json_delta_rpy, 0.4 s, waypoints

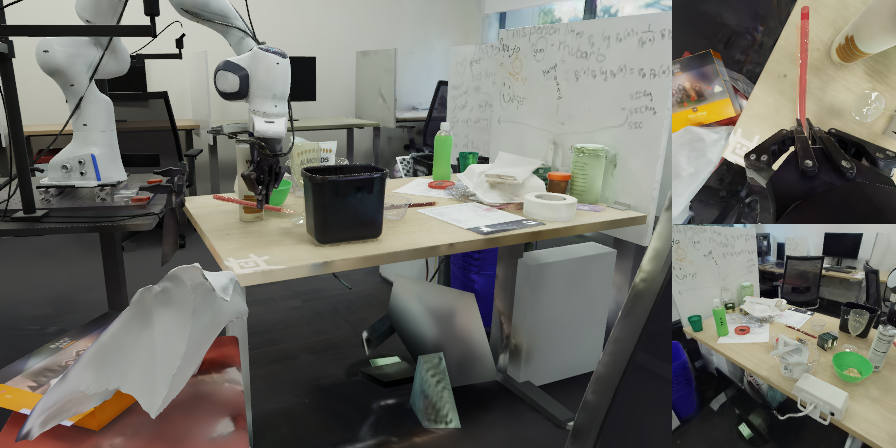R 454 -350 87, -9 9 -99, 69 72 0, 11. Camera 451 -1581 382, 14 95 -27, 99 -14 0

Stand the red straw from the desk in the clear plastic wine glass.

{"arm": {"position": {"x": -1.1, "y": -4.5, "z": 133.0}, "rotation": {"roll": -2.5, "pitch": -0.3, "yaw": -1.9}, "grip": 0.11}}
